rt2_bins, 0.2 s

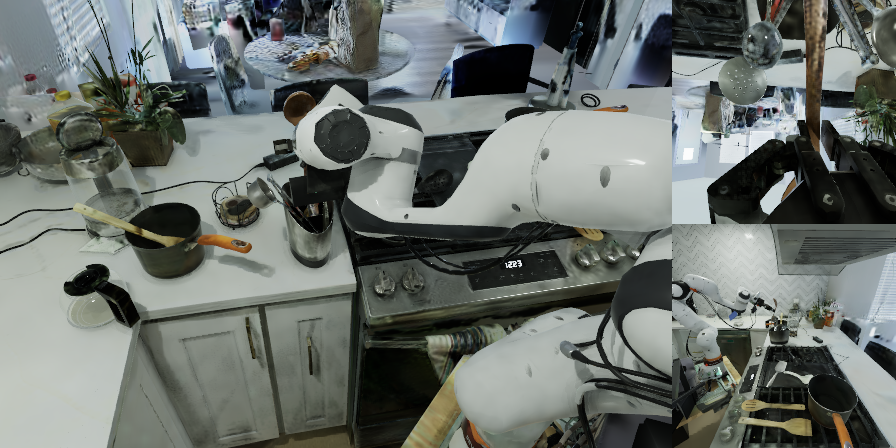R 542 -93 325, 69 -50 -51, 58 82 -3, 20. Camera 0 452 769, 49 -58 -65, -77 -64 0

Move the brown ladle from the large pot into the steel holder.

0 128 127 129 127 129 128 255
